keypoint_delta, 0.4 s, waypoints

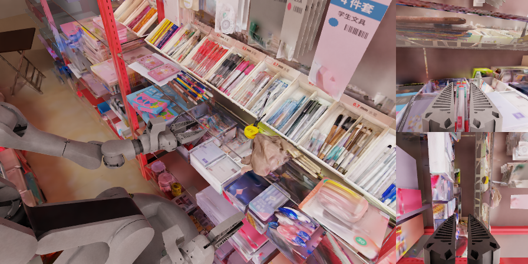R 109 716 368, 80 0 60, 0 -100 0, 37. L -4 730 766, 87 10 49, 49 0 -87, 49. Camera 840, -1 70 71, 100 1 0

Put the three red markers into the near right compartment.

R500500500500504500500495500 L451474474501532485493531505
